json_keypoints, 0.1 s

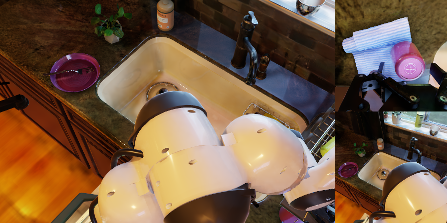R 379 -239 78, 0 -1 -100, -4 100 -1, 90. Camera -97 -155 1084, 40 35 -85, 66 -75 0
{"arm": {"points": [379.3, -238.7, 198.2, 381.3, -294.3, 78.5, 376.8, -184.6, 77.9]}}

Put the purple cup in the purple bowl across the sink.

{"arm": {"points": [375.2, -235.7, 187.3, 377.7, -290.8, 67.4, 373.2, -181.1, 67.2]}}
